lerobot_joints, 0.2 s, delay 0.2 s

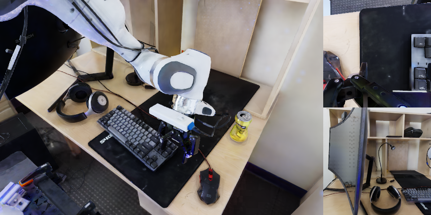R joints 3 36 -30 -109 4 119 -21, 458 -258 68, -44 -5 -89, 10 99 -11, 88. Camera 113 -472 638, 61 45 -66, 58 -81 -2
{"j1.pos": 3.4, "j2.pos": 36.5, "j3.pos": -29.6, "j4.pos": -108.5, "j5.pos": 3.8, "j6.pos": 118.5, "j7.pos": -20.8, "grip.pos": 100}

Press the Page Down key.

{"j1.pos": 3.4, "j2.pos": 38.3, "j3.pos": -29.2, "j4.pos": -109.6, "j5.pos": 3.3, "j6.pos": 122.2, "j7.pos": -21.3, "grip.pos": 100}
